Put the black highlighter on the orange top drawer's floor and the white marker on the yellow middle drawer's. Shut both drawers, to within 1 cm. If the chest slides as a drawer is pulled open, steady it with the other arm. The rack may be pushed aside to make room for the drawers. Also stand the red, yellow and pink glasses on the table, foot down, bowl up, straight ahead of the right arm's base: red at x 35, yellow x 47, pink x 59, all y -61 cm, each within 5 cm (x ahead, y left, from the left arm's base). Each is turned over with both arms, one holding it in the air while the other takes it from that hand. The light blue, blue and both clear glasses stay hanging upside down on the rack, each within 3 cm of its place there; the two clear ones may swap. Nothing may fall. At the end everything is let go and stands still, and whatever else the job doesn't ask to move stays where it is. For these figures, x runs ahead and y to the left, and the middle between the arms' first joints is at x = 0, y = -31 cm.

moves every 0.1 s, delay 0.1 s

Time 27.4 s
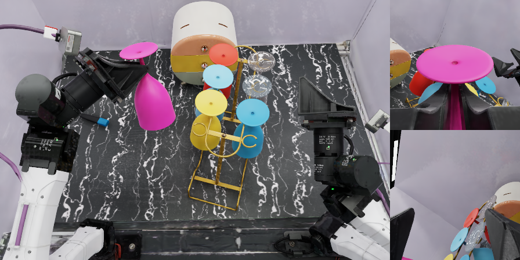C560 R554634358503454589541582541091 L470617363573484566555458428011

L520478526473491482490
L514483517480492485490
L517483516483493484490
L519482516484493483490
L520478515487494484490
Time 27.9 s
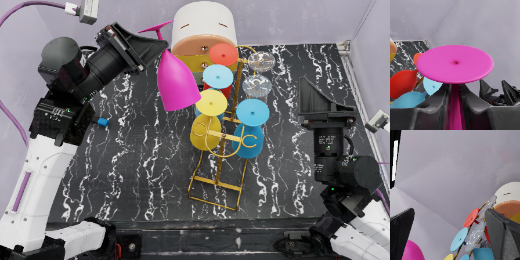C560 R554634358503454589541582541091 L480613374565493575550430450011

L526480515489495483490
L527483516489495483490
L527483514490496482490
L531480515492496481490
L530480516493495479490
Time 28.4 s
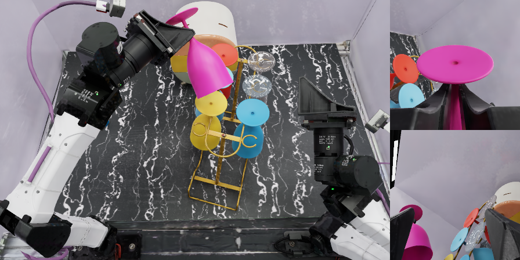C560 R554634358503454589541582541091 L493615381563498578542417464011

L529477515495495479490
L530476515496495478490
L530476516496495478490
L531477516496495478490
L519474510499496482490
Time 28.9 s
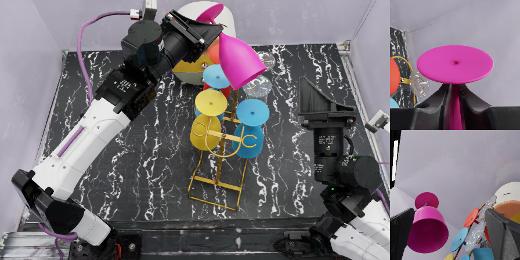C560 R554634358503454589541582541091 L508620389558500581531408478011

L519475511499495481490
L520475512498494479490
L527474515498494476490
L531480515497495477490
L526483515497495479490
